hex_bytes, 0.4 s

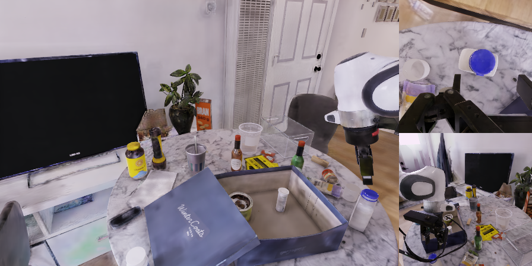R 483 394 488, 30 94 -18, -50 -1 -86, 67. Camera 583, -1 44 90, 100 2 0

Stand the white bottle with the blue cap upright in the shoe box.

8677D88027C67F78793BA
